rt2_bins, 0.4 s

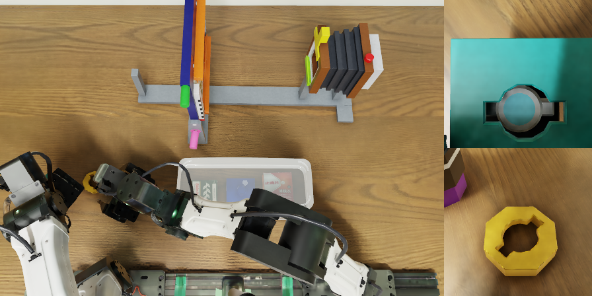R 216 280 52, 34 77 -53, 92 -40 1, 73. L 184 394 88, 29 36 -89, 80 -60 2, 69. Camera 22 31 890, 33 -1 -94, 0 -100 1

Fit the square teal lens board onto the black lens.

0 128 128 128 128 128 128 57 128 128 128 128 128 128 98
